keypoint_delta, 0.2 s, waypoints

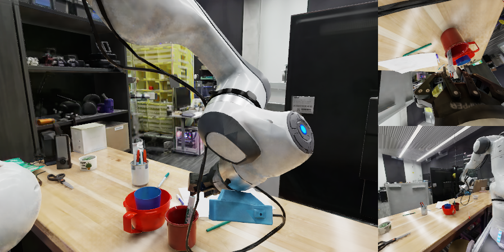R 27 298 561, -41 64 65, -91 -30 -28, 34. Camera 442, 0 21 98, 100 1 0

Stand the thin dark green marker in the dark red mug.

R499464563521525478517501517
